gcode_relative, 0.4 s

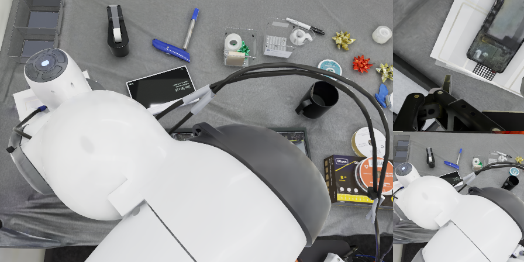R 443 388 93, 2 1 -100, 75 66 2, 87. Camera 154 182 899, 35 -7 -93, -1 -100 7

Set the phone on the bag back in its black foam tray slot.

G91 G1 X-9.5 Y45.0 Z-18.0 A0.0 B0.1 C-11.5 S87.1
